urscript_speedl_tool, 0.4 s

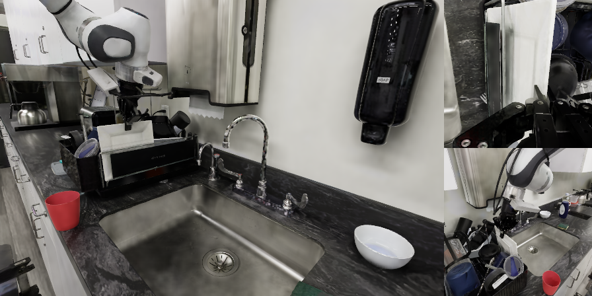R -314 162 767, -24 94 26, -66 -35 67, 5. Camera 399, 1 28 96, 100 -4 0

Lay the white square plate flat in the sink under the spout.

speedl(in_tool([-0.001, 0.037, -0.085, 0.00, 0.00, 0.00]), a=5)
rq_move(255)
